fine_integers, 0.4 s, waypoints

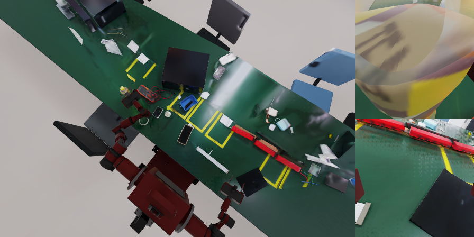R 389 -430 132, 93 -2 -36, 9 -96 28, 92. L 397 759 136, 16 92 -35, 98 -18 -1, 92. Camera 288 94 1472, 15 12 -98, 62 -79 0
38934,-43008,13215,24274,3415,16588,9153,39715,75904,13580,-16185,-13487,-11196,9164

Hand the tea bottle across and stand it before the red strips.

38935,-43008,13215,24272,3409,16580,9150,39657,76013,13557,-16117,-13543,-11146,5154
